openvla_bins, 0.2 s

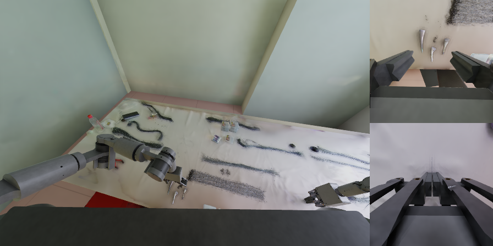R 781 492 740, 0 69 73, -11 72 -68, 1. L -60 354 685, 1 70 72, 97 17 -17, 72. Base. Camera 892, 0 -69 -72

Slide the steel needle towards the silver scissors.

129 126 124 129 128 127 6 128 128 128 128 128 128 255 128 128 128
